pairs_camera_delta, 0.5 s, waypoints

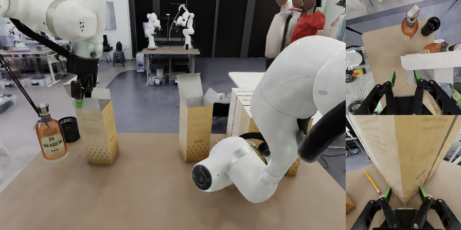R 288 198 861, 62 9 78, 73 30 -61, 81. L -310 -46 770, -25 85 46, 10 -45 89, 56. Camera 580, 0 -90 -43

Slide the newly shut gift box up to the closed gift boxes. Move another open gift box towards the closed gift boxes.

R: position x=-1 y=+0 z=+0 rotation rx=+0.0 ry=-0.1 rz=+0.0 | L: position x=+3 y=+4 z=+4 rotation rx=+14.6 ry=+0.6 rz=-1.6 grip=-35
